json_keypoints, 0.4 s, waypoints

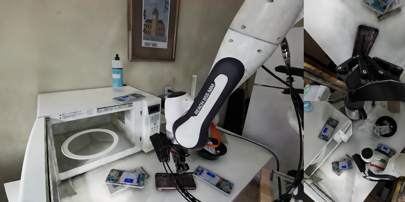R 399 71 59, -9 -10 -99, 77 -64 0, 10. Camera 197 550 524, 57 -76 -29, -79 -61 4
{"arm": {"points": [408.9, 83.2, 178.3, 387.0, 80.6, 59.4, 410.1, 61.4, 59.3]}}

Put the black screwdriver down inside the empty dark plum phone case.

{"arm": {"points": [423.1, 89.2, 164.1, 405.3, 80.6, 45.3, 422.1, 69.4, 45.3]}}
